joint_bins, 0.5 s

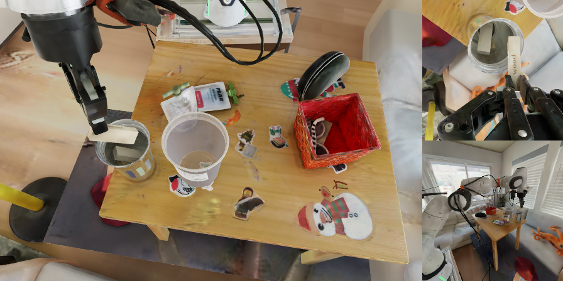R joints -7 38 -22 -50 21 105 34, 772 -241 202, 34 -2 -94, 79 55 28, 14. Camera 989 -67 557, -46 0 -89, 1 100 -1

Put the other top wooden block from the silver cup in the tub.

147 121 128 126 107 126 110 0
